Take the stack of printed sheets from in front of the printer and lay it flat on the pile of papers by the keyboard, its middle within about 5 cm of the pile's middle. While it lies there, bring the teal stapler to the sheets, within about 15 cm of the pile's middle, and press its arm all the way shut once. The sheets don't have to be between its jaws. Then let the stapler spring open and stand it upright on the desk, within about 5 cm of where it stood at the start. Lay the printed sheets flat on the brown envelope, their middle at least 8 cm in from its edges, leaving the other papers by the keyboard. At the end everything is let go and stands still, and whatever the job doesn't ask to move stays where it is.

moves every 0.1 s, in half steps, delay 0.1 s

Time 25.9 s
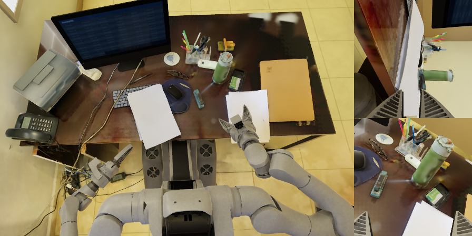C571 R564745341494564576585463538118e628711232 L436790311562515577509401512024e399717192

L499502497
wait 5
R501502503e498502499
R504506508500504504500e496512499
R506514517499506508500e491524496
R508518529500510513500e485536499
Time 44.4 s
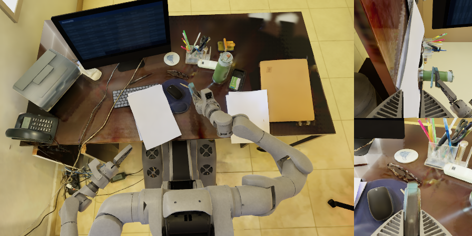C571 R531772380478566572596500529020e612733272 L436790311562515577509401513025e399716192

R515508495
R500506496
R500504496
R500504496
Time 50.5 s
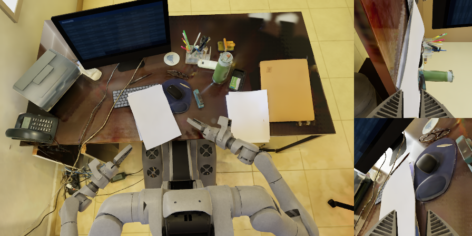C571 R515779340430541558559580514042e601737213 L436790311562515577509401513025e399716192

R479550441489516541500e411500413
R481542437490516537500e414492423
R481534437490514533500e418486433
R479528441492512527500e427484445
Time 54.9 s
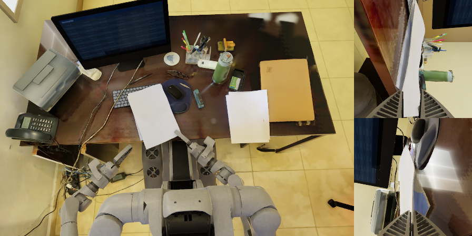C571 R496792332428518567524597500002e568743199 L436790311562515577509401513025e399716192

R503474493494500504499
R504472491
R505482493
R505480493497500503499
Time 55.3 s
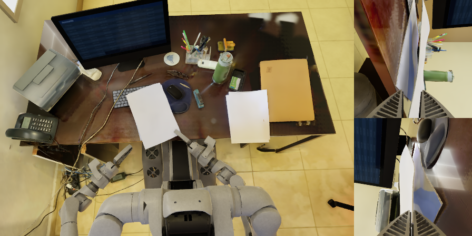C571 R496787331427518566522598498002e568741197 L436790311562515577509401513025e399716192

R505476491
R504472491495500502499
R503482493
R503482493
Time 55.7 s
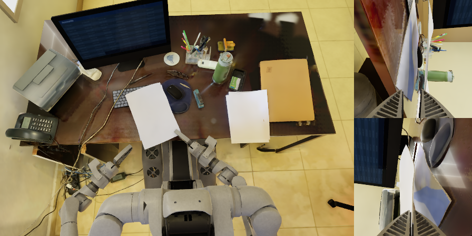C571 R496782329427518566520598495001e569740195 L436790311562515577509401513025e399716192

R505482493497500501499
R504488495
R503498497
R504502500
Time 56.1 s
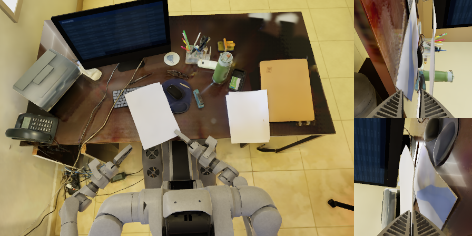C571 R496780328427519566520598494001e569739194 L436790311562515577509401513025e399716192

R504500500
R504500500
R504500500
hold
hold
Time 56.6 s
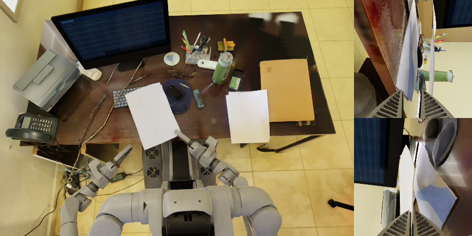C571 R496780328427519566520598494001e569739193 L436790311562515577509401513025e399716192

hold
R510500502500502500499e497498497
R539498504501506503499e497492490
R577492501503512503499e496484482
R609492494504516501499e496474471
R637486481504518501499e496466464
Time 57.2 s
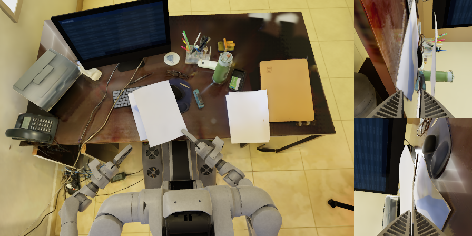C571 R511779329432517572519598495001e569736190 L436790311562515577509401513025e399716192

R659478468504520500499e496458460
R668472450503520497499e497450456
R670462433504520495499e499444452
R664452421504518495499e499438452
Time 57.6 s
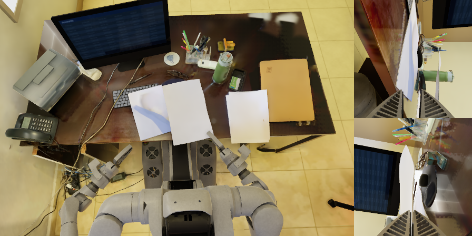C571 R547772321444515582521598497001e568727182 L436790311562515577509401513025e399716192

R653442412503516493499e497434456
R634440411500512489499e496434460
R608438417500510489499e496438464
R580440429501506492499e496444471
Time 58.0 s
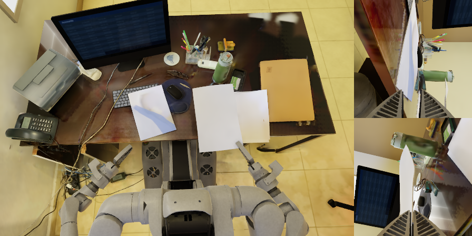C571 R576758305453517587529596497001e568715175 L436790311562515577509401513025e399716192

R554452446500504494499e497456480
R532470467e496472488
R512488485e496488494
R502498494
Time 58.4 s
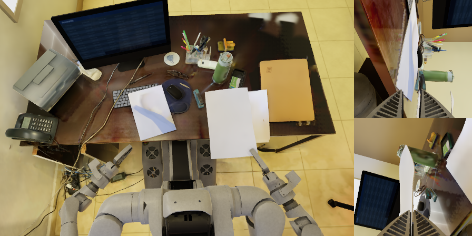C571 R584752298455518588532595496001e568709172 L436790311562515577509401513025e399716192

hold
hold
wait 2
R507504503e502502501
R526514512499504502499e514514507
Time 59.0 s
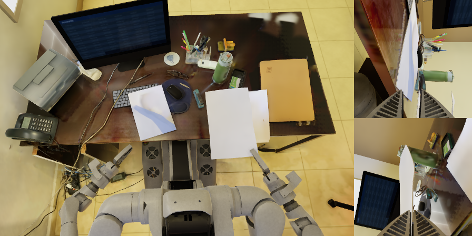C571 R584752297455518588531595496001e569710172 L436790311562515577509401513025e399716192

R548526526500508506499e530530518
R571538544501512509499e544546529
R587550558502514511499e559558541
R604558571502516511499e571564556
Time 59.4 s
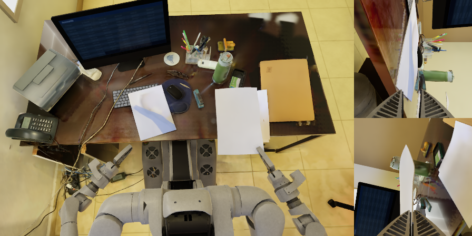C571 R598760304462516591525597493001e577716177 L436790311562515577509401513025e399716192

R619562583500516513499e578566570
R630562593498518510499e582562582
R633558601497518507499e582556590
R636548600497518507499e578546595
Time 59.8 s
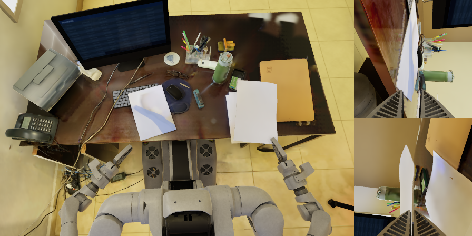C571 R624773320473516595516598488001e591727191 L436790311562515577509401513025e399716192

R636536600498518506499e572536598
R631524594497518501499e565526595
R620510583498518499499e554516584
R603502568498514499499e543508574
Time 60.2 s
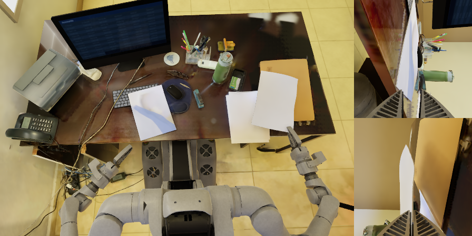C571 R650779336486518597512598484001e604733208 L436790311562515577509401513025e399716192

R579498551498510499499e534504558
R545494534500506500499e519502535
R515496518e507502515
R501500509
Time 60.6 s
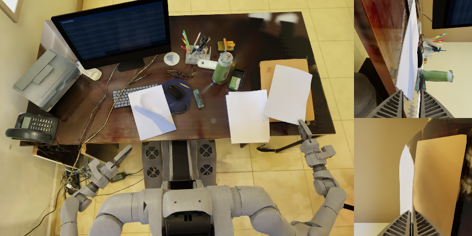C571 R662779343491519598511598482001e609734216 L436790311562515577509401513025e399716192

R498502506
R497502503
R497502503
hold
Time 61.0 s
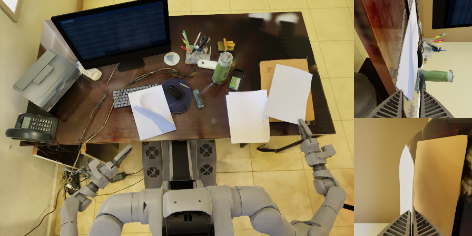C571 R662779343491519598511598482001e609734217 L436790311562515577509401513025e399716192

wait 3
R501520503e498506510
R505562504499502502499e499518536
R504592500e497526554
R504570500e498522551
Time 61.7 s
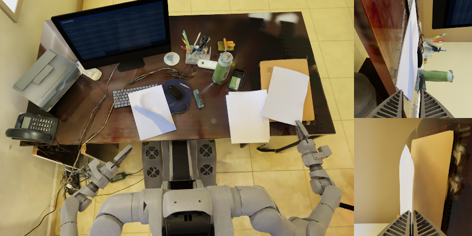C571 R661791343491519598510598481001e609736221 L436790311562515577509401513025e399716192

R506528502e502510529
R505504504
R500500500
hold
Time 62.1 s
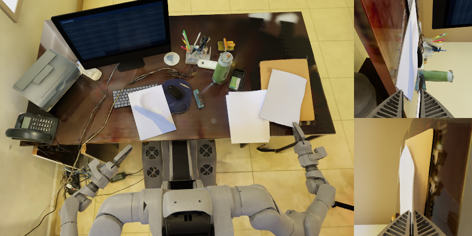C571 R661794344491519598510598482001e608738225 L436790311562515577509401513025e399716192

hold
R502504494
R501502496
hold
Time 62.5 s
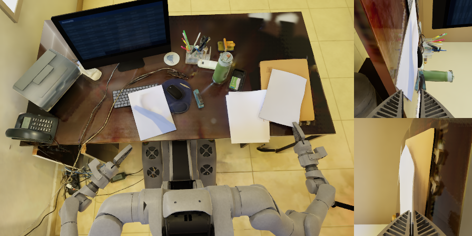C571 R661794344491519598510598482001e608738225 L436790311562515577509401513025e399716192

hold
hold
hold
R502500501501498498523
R502500501501498498523
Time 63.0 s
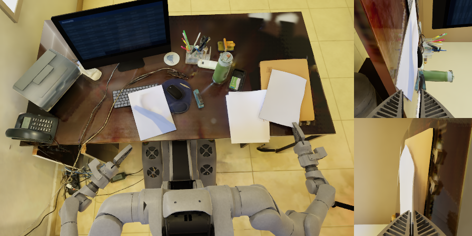C571 R662794343491519598511598482007e608738225 L436790311562515577509401513025e399716192

R499500502500500500517
R496502500
hold
hold
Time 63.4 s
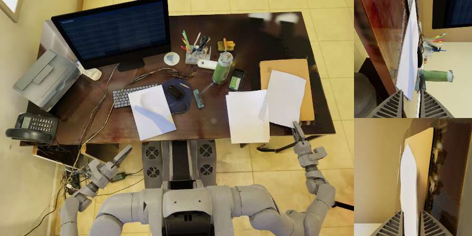C571 R661794343491519598511598482022e608738225 L436790311562515577509401513025e399716192

hold
hold
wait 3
R502494473e503492482
R508480411e502474439
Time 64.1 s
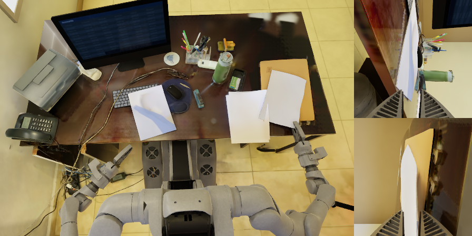C571 R661794342491519598511598482022e608736222 L436790311562515577509401513025e399716192

R511466363e500456408
R504476375e499458418
R499494435e498476459
R497500480
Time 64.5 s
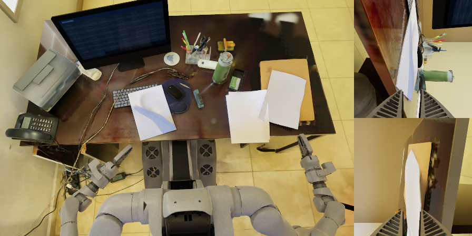C571 R664788322492519598511598482022e608731211 L436790311562515577509401513025e399716192

R497498497
R496498500
R496498500
hold
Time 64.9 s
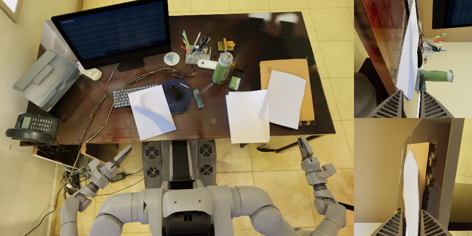C571 R663788321491519598511598482022e608731210 L436790311562515577509401513025e399716192

hold
hold
hold
hold
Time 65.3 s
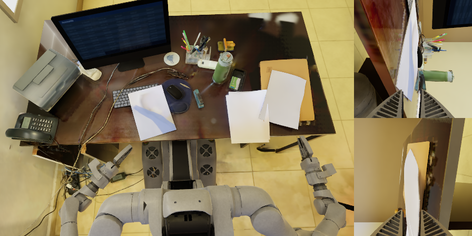C571 R663788321491519598511598482022e608731210 L436790311562515577509401513025e399716192

hold
hold
hold
hold
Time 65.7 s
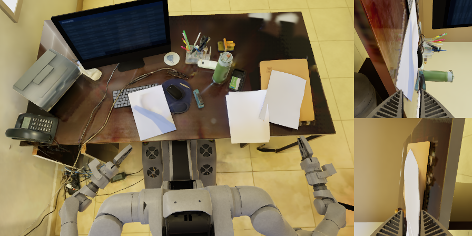C571 R663788321491519598511598482022e608731210 L436790311562515577509401513025e399716192

hold
hold
hold
hold
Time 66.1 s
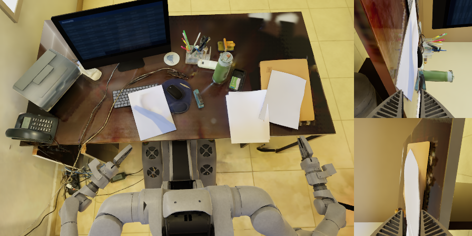C571 R663788321491519598511598482022e608731210 L436790311562515577509401513025e399716192

done
